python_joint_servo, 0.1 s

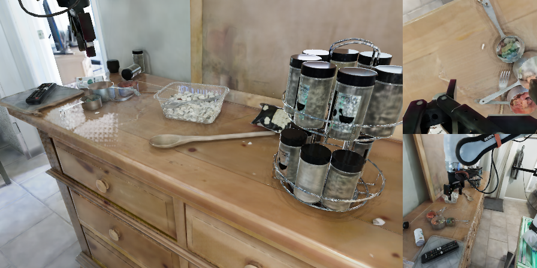R joints 4 2 16 -117 -2 119 30, 528 183 175, 1 -1 -100, 13 99 -1, 87. Camera 271 -577 340, 57 66 -49, 75 -66 -2
arm.servo_j([0.067, 0.032, 0.276, -2.040, -0.036, 2.075, 0.517])
arm.gripper.move(0.087)

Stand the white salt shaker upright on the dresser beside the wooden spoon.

arm.servo_j([0.093, 0.158, 0.294, -1.891, -0.006, 2.015, 0.618])
